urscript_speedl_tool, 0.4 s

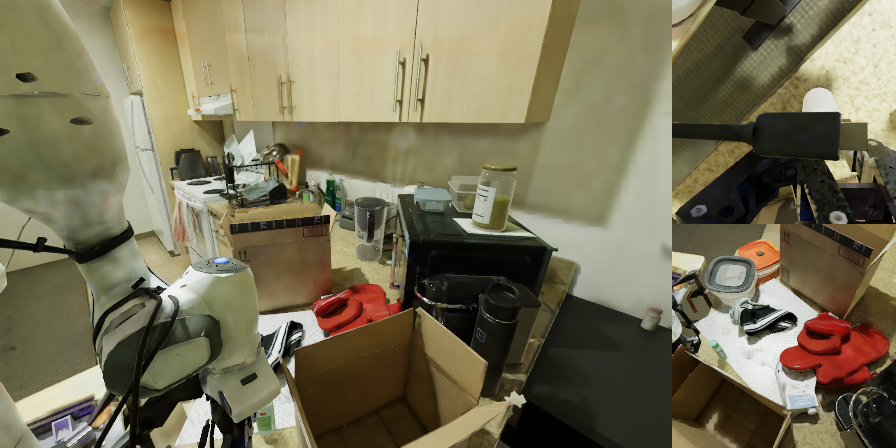R -155 520 275, -1 99 -12, 4 12 99, 27. Camera 611, 0 36 93, 100 0 0

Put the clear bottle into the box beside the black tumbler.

speedl(in_tool([-0.014, -0.021, -0.196, 0.00, -0.04, -0.34]), a=5)
rq_move(254)
